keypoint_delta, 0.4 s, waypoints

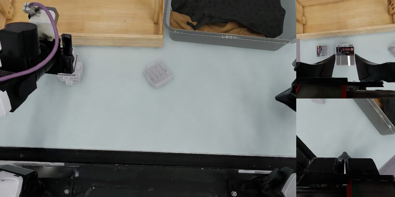R 345 602 237, -54 65 54, 71 -1 71, 0. L -254 587 356, 5 60 80, 99 6 -10, 66. Camera 708, -1 93 36, 100 1 0

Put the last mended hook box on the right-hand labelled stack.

R500500500500500500500500500 L501498505485492507512495501
